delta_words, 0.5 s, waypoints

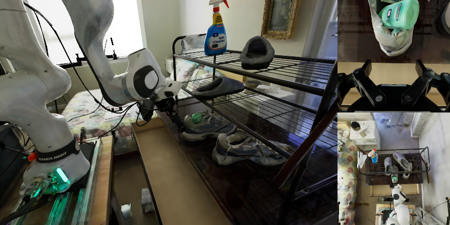R 10 366 608, 35 93 13, 35 0 -94, 88. Camera 444, -4 44 90, 100 9 0

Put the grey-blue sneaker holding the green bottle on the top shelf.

R right 92 down 10 away 34 tipaway 0
